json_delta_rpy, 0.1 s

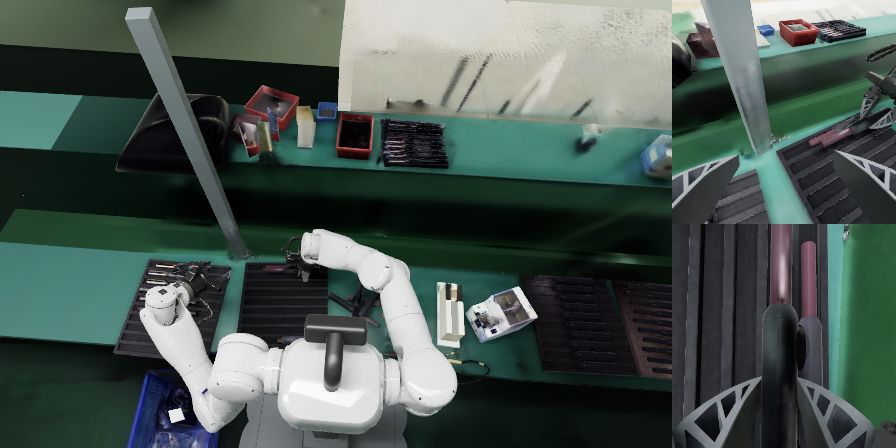R 454 144 74, 6 29 -96, 99 8 9, 26. L 363 412 235, 76 -31 -57, -37 -93 1, 90. Camera -154 2 1423, 52 2 -85, 7 -100 2

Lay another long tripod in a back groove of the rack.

{"right": {"position": {"x": 0.4, "y": 0.1, "z": -4.0}, "grip": 0.00}}
